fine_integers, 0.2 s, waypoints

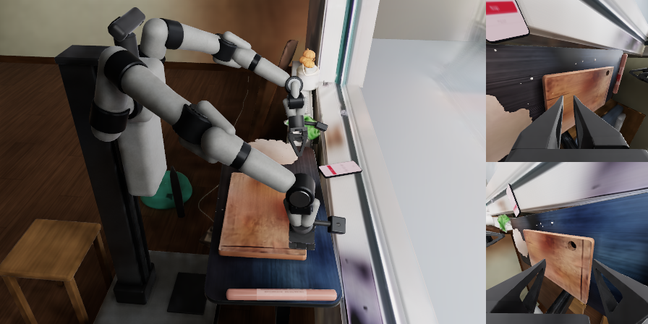R 502 -211 122, 12 58 -81, -1 -81 -58, 80. L 493 183 123, 14 -56 -82, 5 -82 57, 17. Camera 418 -1044 914, -9 82 -56, 99 10 0
50179,-21093,12211,-25187,653,-1412,7951,49319,18295,12281,25335,1159,1664,1671

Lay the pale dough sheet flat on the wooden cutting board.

50106,-21320,12209,-25189,706,-1320,8017,49243,18330,12205,25330,1234,1679,1659
